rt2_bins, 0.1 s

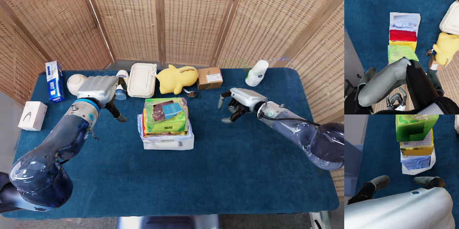R 476 -189 273, -22 60 -77, 97 8 -21, 43, tips 1 91 123, -5 128 145, -20 74 102, -28 70 78, -43 71 65. L 474 129 353, 3 -50 -87, 99 12 -3, 94, tips 6 69 140, 14 155 143, 28 80 100, 37 74 77, 49 74 66. Camera 229 -12 854, 39 -1 -92, 0 -100 1

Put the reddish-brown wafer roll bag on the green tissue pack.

1 128 128 128 128 128 128 152 128 128 128 128 128 128 128 128 128 128 128 128 128 128 128 128 128 128 128 128 128 0 128 128 128 128 128 128 128 128 128 128 128 128 128 128 128
